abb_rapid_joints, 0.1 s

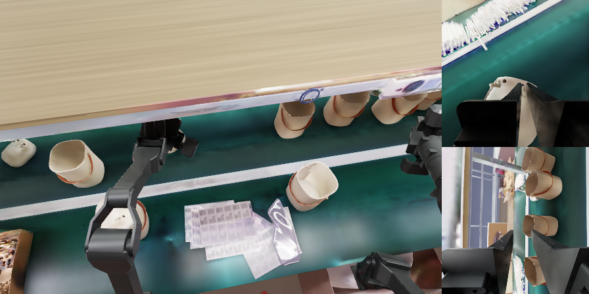R joints -22 54 52 -18 0 80, 314 -440 293, 86 -37 -34, -38 -3 -93, 25. L joints -11 119 78 -1 8 21, 533 178 68, 69 -28 -66, -51 -84 -18, 5. Camera 55 101 822, 46 -8 -88, -17 -99 0
T_ROB_R: MoveAbsJ [-22.4,54.4,52.2,-17.8,0.4,80.2], vmax, fine, tool0;
T_ROB_R: g_MoveTo 25.3;
T_ROB_L: MoveAbsJ [-11.2,118.6,78.1,-1.4,8.2,20.8], vmax, fine, tool0;
T_ROB_L: g_MoveTo 5.1;

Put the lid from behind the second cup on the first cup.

T_ROB_R: g_MoveTo 25.1;
T_ROB_L: MoveAbsJ [-14.8,117.4,79.2,-3.5,5.6,18.9], vmax, fine, tool0;
T_ROB_L: g_MoveTo 0.0;
